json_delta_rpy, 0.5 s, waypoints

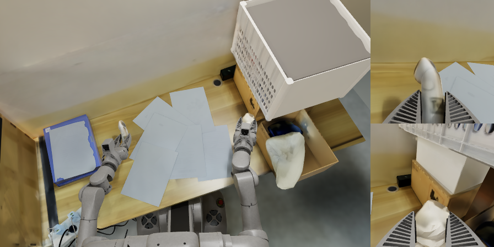R 590 -346 185, 85 -28 -45, -23 -96 15, 54. L 554 269 120, 83 -13 -54, -1 -98 22, 40. Camera -8 -46 1428, 43 0 -90, -3 -100 -2

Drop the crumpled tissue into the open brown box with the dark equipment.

{"right": {"position": {"x": -18.7, "y": -186.1, "z": 47.8}, "rotation": {"roll": 0.7, "pitch": -2.6, "yaw": -1.1}, "grip": 0.40}, "left": {"position": {"x": -38.2, "y": 197.5, "z": 4.2}, "rotation": {"roll": -1.7, "pitch": 5.1, "yaw": -0.5}, "grip": 0.29}}
